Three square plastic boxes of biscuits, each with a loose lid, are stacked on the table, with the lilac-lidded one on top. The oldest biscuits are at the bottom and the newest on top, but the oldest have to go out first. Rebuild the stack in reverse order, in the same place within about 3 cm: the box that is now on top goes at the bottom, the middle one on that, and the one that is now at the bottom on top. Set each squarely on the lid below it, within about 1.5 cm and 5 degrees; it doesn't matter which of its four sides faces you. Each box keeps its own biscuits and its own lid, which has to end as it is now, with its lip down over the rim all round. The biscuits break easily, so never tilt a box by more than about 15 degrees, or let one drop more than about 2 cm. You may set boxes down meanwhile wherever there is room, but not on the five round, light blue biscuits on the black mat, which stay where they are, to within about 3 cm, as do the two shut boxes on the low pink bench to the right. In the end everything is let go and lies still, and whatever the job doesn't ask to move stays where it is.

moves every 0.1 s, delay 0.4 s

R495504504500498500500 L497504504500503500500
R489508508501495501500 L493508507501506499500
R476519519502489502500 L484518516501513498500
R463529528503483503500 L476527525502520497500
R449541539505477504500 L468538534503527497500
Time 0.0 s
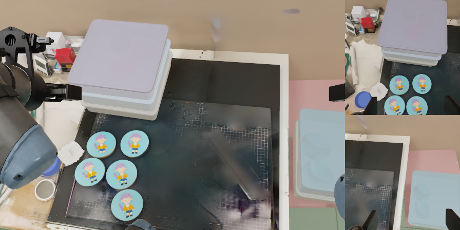C559 R580641339501588548600501496087 L425641347502587548600500496087

R439549546505473504500 L462547541504533496500
R432555551506470505500 L458553545504537495500
R428558553506469505500 L456556548505539495500
R426561554507468505500 L455559549505539495500
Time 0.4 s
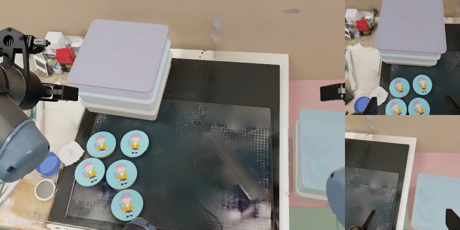C559 R574645344495587549600502506087 L422646351509587548599499484087

R426562554507468505500 L456559550505539495500
R426563554507468505500 L457561550505539495500
R426563553507468505500 L458562551505539495500
R426564553506469505500 L460564551504538495500
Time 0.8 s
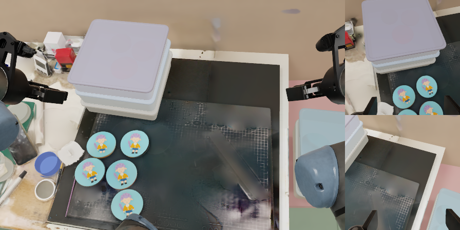C559 R558658357479584550595505530087 L412658362527585545589496454087

R426565552506469505500 L463565551504538495500
R426566552506470505500 L465567551504537495500
R426566552506470505500 L467568551504537495500
R427567551506471505500 L470570551504536495500
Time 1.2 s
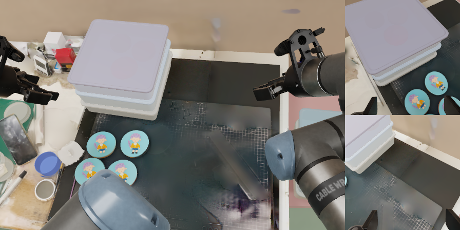C559 R541673371463580547584506554087 L402673375544582536569494428087

R427568551506471505500 L473571551504535495500
R428569549506472505500 L478573550504534495500
R428570549506472505500 L481575550504534496500
R429572547506473504500 L487576549504533496500
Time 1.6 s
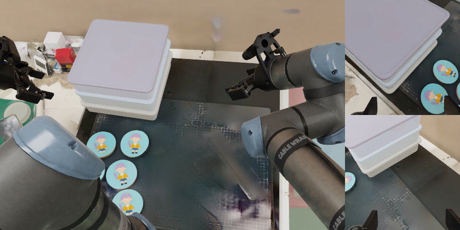C559 R523689385449576540567506574087 L394689387557579523544494410087

R430574546505474504500 L492578548503532496500
R433575542505476504500 L499576545503529496500
R436575539504478504500 L505575543503527496500
R444568533504481503500 L511567536502523497500
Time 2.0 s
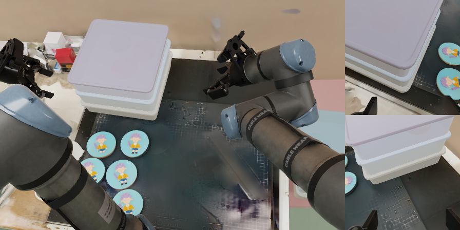C559 R507705397438572530548504588087 L389706400564576508516496401087

R452562527503485503500 L514559531502519498500
R463550520503489502500 L514546523502514498500
R472539514502492502500 L512536517501510499500
R482526508501495501500 L509523511501506499500
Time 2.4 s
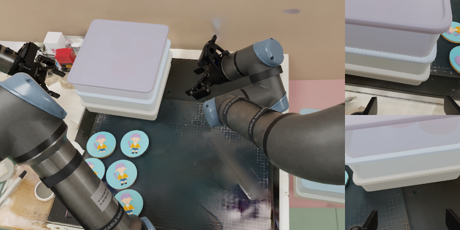C559 R491723408431569520530502595087 L390724410567574494492498400087

R489516505501497501500 L505514506500504500500
R494509502 L503508503
R497505501 L501504502
R498503500 L501502501
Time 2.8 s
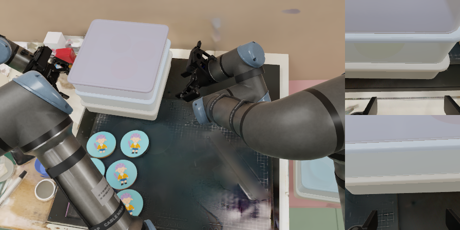C559 R483734413428568515521500598087 L393734415567573487481500402087

R499502500
hold
hold
hold
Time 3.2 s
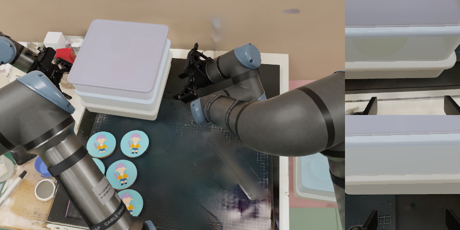C559 R482736414428567515520500598087 L394736416567573486479500402087

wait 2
R495502503 L504503501
R490505506 L510506502501500501500
R486507508 L514508502
R484509510 L518510504
R484509510 L519508507
R484509510 L519507508
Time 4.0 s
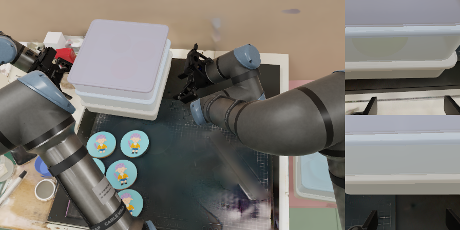C559 R481737414427567515520500598087 L394736416567573485479500402087

R487507507 L515505507
R489507508 L514504507
R490506508 L513505507
R490506508 L513505508
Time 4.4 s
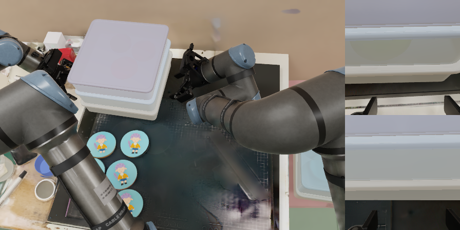C559 R477739416427567515520500598087 L398739417566574486479500402087

R491506507 L512505507
R492506507 L511505508
R493505507 L510505508
R494505508 L509504508
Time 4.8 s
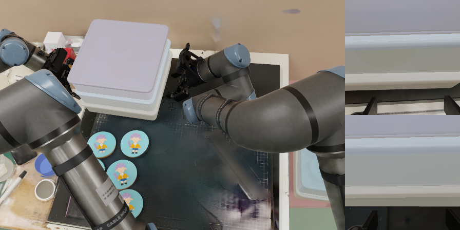C559 R474740418427567515520500598087 L402740419566574486479500402087

R495504508 L508504508
R495503507 L507503507
R496503506 L506502507
R497502506 L505502506
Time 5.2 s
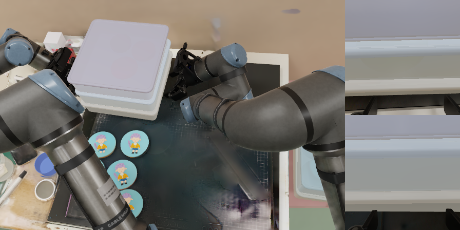C559 R473741420427567515520500598087 L404741420566574486479500402087

R498502506 L504501506
R499502505 L504501506
R499501504 L503501505
R499501503 L502500503
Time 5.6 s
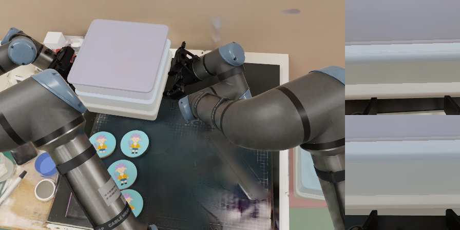C559 R471742422427567515520500598087 L406742422566574486479500402087

R500500502 L502499502
L502499501
R500498501 L502498501
R500498500 L502497501
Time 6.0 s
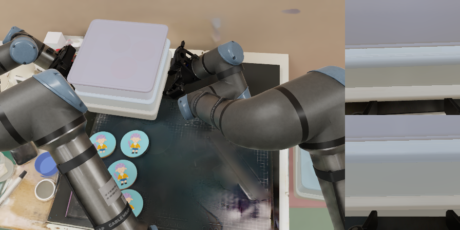C559 R471742423427567515520500598087 L407742423566574486479500402087

R500496500 L502496500
R500496500 L503496500
R500494500 L503495500
R499493501 L503494500
R499492501 L503492500
R498490501 L503491501
R498490501 L503492501
R498491501 L503493501
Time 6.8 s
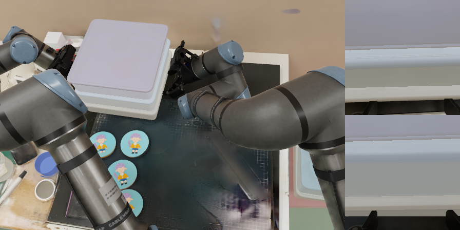C559 R471742423428567515520500598087 L407742423566574486479500402087

R497492501 L504494501
R497493501 L504495501
R497493501 L504496501
R497493501 L504496500
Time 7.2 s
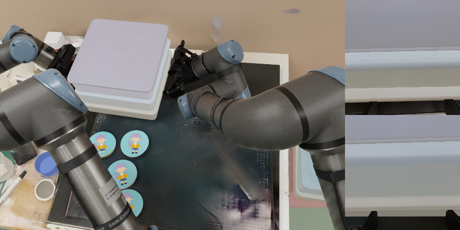C559 R471742423428568514520500598087 L407741423566574486479500402087

R497493501 L504496500
R497493501 L504496500
R497493500 L504497500
R497493500 L504497500
R497493501 L504497500
R497493501 L504497500
R497492501 L504496500
R497492500 L504496500
R497491500 L504494500
R496489500 L504493500
R502489500 L511493500
R508489499 L517493499
R513490498 L523493498
R518490498 L527494498
R515490498 L525494498
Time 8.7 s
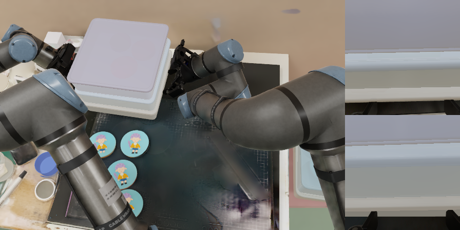C559 R471741423428568515520500598087 L407740423566574486479500402087

R516491498 L526495498
R517492498 L526496497
R518492497 L528496497
R520492497 L530497497
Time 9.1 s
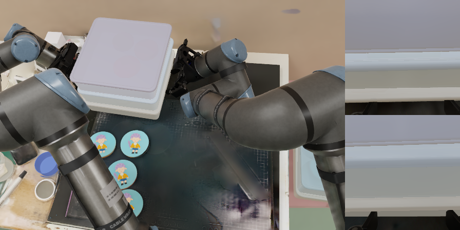C559 R475740422428568515520500598087 L411739423566574486479500402088

R521492497 L531497497
R521492497 L531497497
R521493497 L531497497
R519493497 L529497497
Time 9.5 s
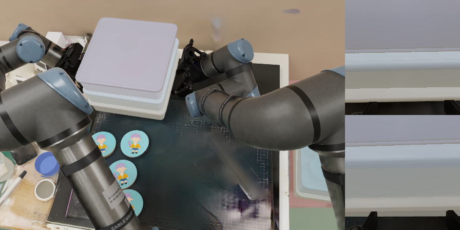C559 R480740422428568515520500598087 L415739422566574486479500402088

R520493497 L529497497
R520493497 L529497496500500500500
R520493497 L530497496
R521493497 L530497496
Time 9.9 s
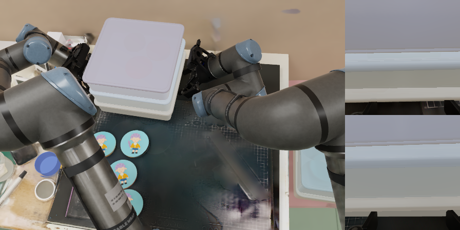C559 R486740421428568515520500598087 L421739421566574486479500402088

R521493497 L531497497
R521493497 L531497497
R521493497 L531497497
R519493497 L529497497
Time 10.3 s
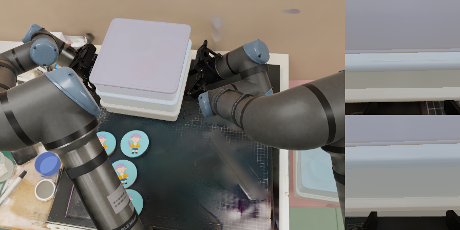C559 R491740420428568515520500598087 L427739420565575487480500402088

R520493497 L529497497
R520493497 L530497496
R520493496 L530497496
R521493496 L531497496
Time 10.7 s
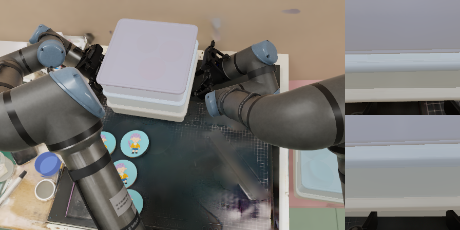C559 R497740419428568515520500598087 L432739419565575487480500402088

R521493496 L531497496
R521493496 L531497496
R521493496 L531497496
R519493496 L529497496
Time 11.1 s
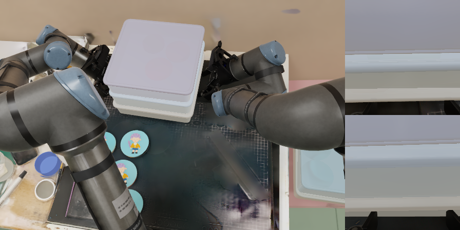C559 R503740418428568515520500598087 L438739418565575487480500402088

R519493495 L529497495
R519493494 L529497494
R519493493 L529497493
R520493492 L529496492
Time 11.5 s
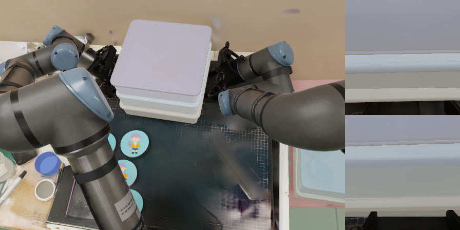C559 R508740417428568515520500598087 L444739417565575486480500402088

R520494492 L529496491
R520494492 L530496491
R520494491 L530497491
R518494492 L528497492
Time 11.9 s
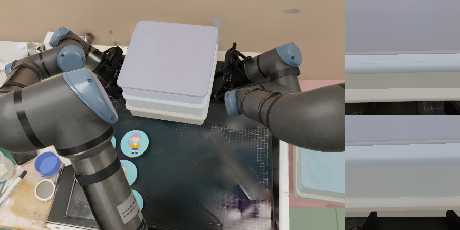C559 R514740415428568515520500598087 L449739416565575486480500402088

R517494491 L527497490
R517494489 L526497489
R517494488 L526497487
R517494487 L526497486
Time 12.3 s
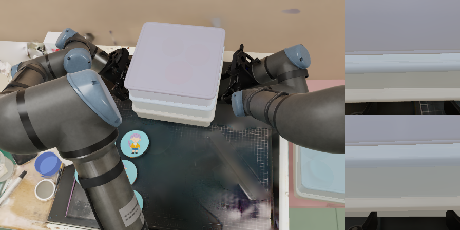C559 R519740413428568515520500598087 L455739413565575486480500402088

R517493486 L526497486
R517494486 L526497486
R517494486 L526497486
R516494484 L525497484
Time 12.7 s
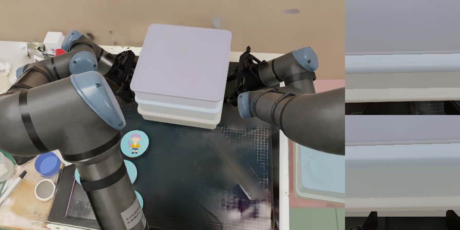C559 R524740410428568515520500598087 L459739411565575486480500402088

R514494483 L524496483
R513494482 L523496481
R513494481 L522496481
R512494481 L522497480
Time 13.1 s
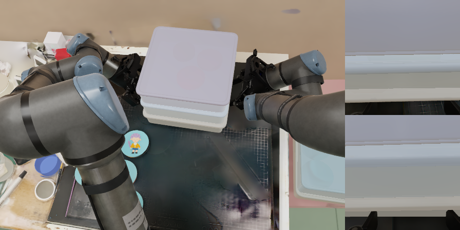C559 R529740407428568515520500598087 L464739407565575486480500402088

R512494481 L522497480
R511494482 L521497482
R509494481 L519497481
R508494480 L518497480
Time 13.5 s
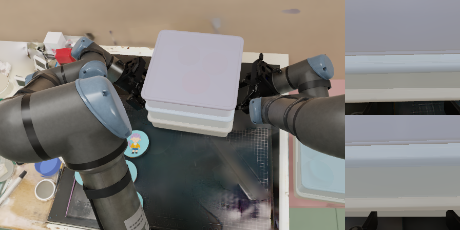C559 R533740402428568515520500598087 L468739403565575486480500402088

R507494479 L516497478
R507494478 L516496477
R506494478 L515496477
R507494477 L515496477
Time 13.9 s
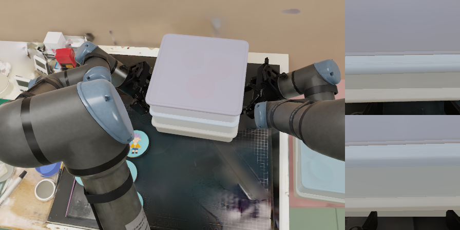C559 R536740398428568515520500598087 L471739398565575486480500402088

R507495477 L515497477
R505495481 L514497480
R504495481 L512497480
R503495480 L511497479
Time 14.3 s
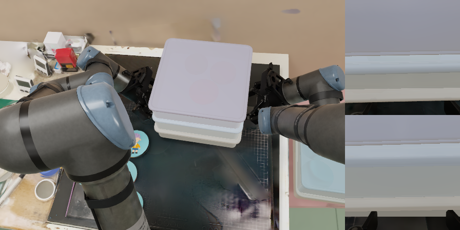C559 R538740392428568515520500598087 L473739393565575486480500402088

R502495479 L511497478
R502494477 L511497476
R502494476 L510497476
R502494476 L510497475
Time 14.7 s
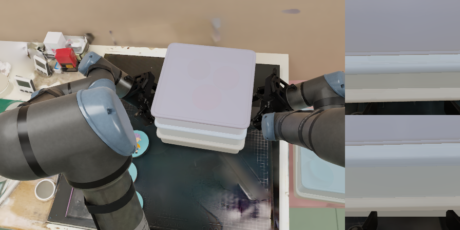C559 R540740387428568515520500598087 L475739388565575486480500402088

R502494476 L509497475
R501495478 L508497477
R501495478 L508498476
R502495477 L508498476
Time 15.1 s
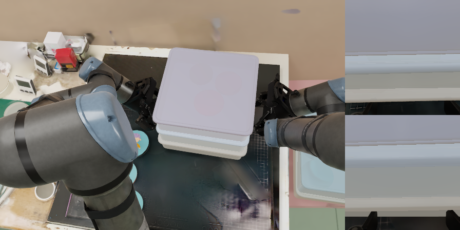C559 R541740382428568515520500598087 L477739382565575486479500402088

R502495477 L508498476
R502495476 L508498475
R502495476 L507498475
R502495476 L507498475
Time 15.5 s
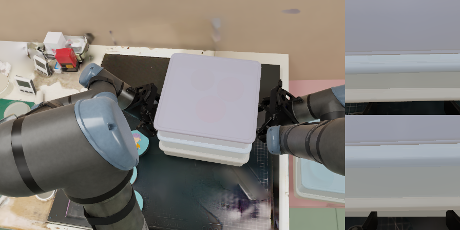C559 R542740376428568515520500598087 L478739377565575486480500402088

R502495476 L507498475
R502495477 L507498477
R502495478 L507498477
R502496479 L507498478
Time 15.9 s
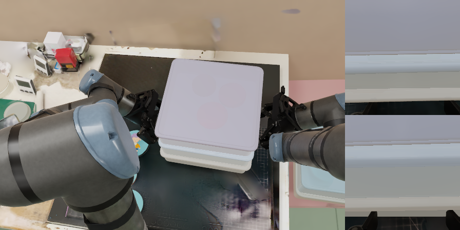C559 R543739370428568515520500598087 L479739371565575486480500402088

R502496480 L507499479
R501496481 L506499480
R501496483 L506499482
R500496484 L506499483
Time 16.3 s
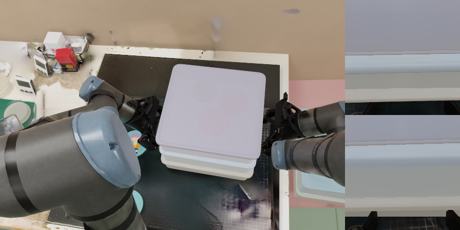C559 R544739365428568515520500598087 L479739365565575486479500402088

R500497486 L506499485
R500497487 L505499486
R499496489 L505499488
R499497490 L505499489
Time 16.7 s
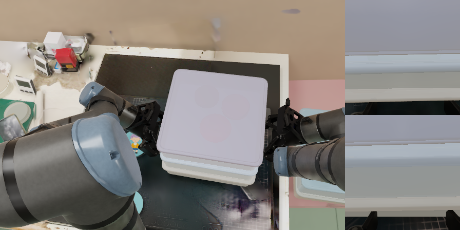C559 R545739360428568515520500598087 L480739361565575486479500402088

R499498492 L504500490
R499498493 L504501491
R499499493 L504501492
R499499494 L504501493
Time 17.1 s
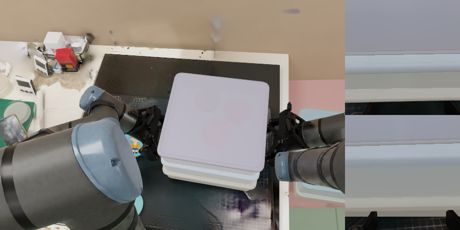C559 R545740357428568515520500598087 L481739358565575486479500402088

R499499495 L504501494
R499499495 L504501494
R499499495 L503501494
R498498496 L503501495
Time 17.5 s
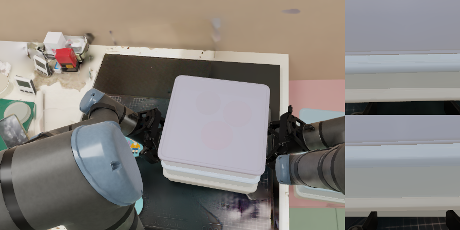C559 R545740355428568515520500598087 L481739356565575486479500402088

R498499497 L503501496
R498500498 L503501497
R498500499 L503502498
R498501499 L503502498
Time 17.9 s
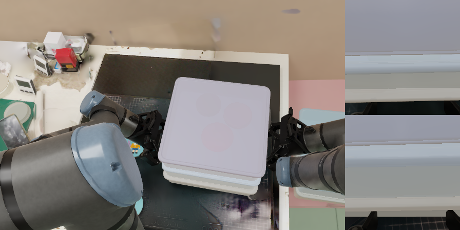C559 R546741354428568515520500598087 L481740355565575486479500402088

R498501499 L503503498
R498501499 L503503498
R498502498 L503503497
R498503498 L503504497
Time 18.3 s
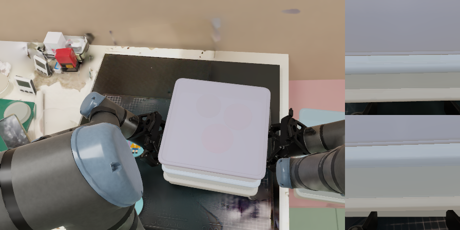C559 R546741354428568515520500598087 L481740355565575487479500402088

R498503498 L503504497
R498504498 L503504497
R498504498 L503504497
R498503499 L503503497
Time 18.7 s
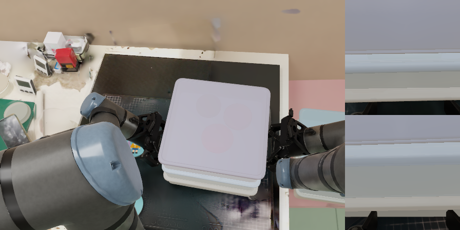C559 R546741354428567515520499598087 L481741355565575487479501402088

R498502499 L503502497
R498501499 L503501497
R498501499 L503501497
R500500500 L500500500
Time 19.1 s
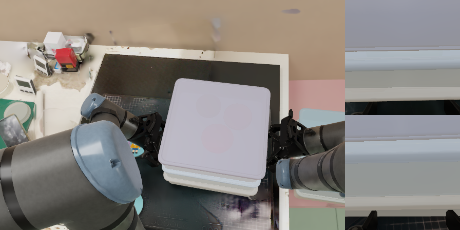C559 R546742354428567515520499598087 L481742355565575487479501402088

hold
R501500500 L499500500
R502499500 L498499500
R503499499 L497499500
R503499499 L497499500
R503499500 L498499501
R502499500 L498499501
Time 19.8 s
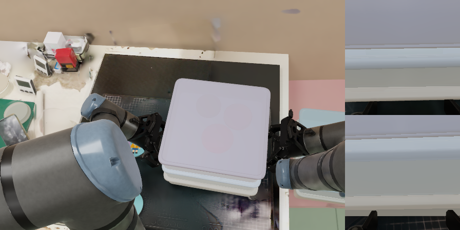C559 R546742354428567515520500598087 L481742355565574486479500402087

hold
hold
hold
hold
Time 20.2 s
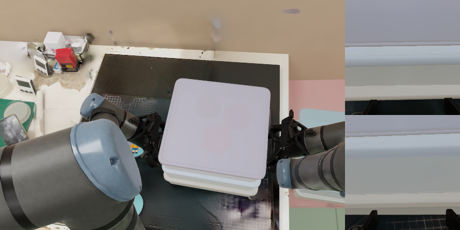C559 R546742354427567515520500598087 L481742354566574486479500402087

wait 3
R506498499500500499500 L494498501501500501500
R513496497500500498500 L488496502
R529487495500500495500 L472487505
R543479493499500493500 L458479508500500502500
R545456494499500491500 L454457510500499503500
R543436496498499489500 L455437512500499504500
R528421499498499488500 L470422511501499504500
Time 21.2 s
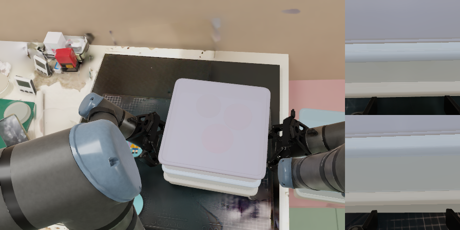C559 R548741353428568515520500598087 L479741355565575487479501402087

R513413502498499487500 L484413510501499504500
R494424504498499488500 L504423506501499504500
R479437505498500490500 L519436503500499503500
R474458505498500492500 L525458499
